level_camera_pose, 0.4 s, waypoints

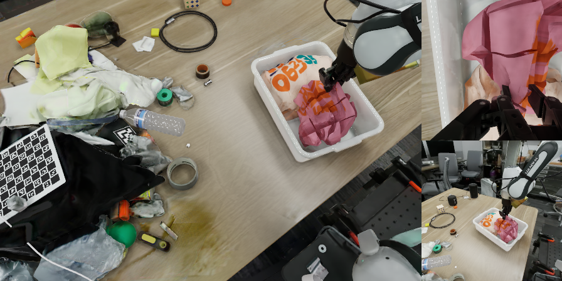R 333 643 490, 0 100 -1, -93 -1 -37, 26. Camera 794, 0 89 45, 100 0 0
R583661373500600499407499463026

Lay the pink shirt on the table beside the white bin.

R591633378500600499407500463000
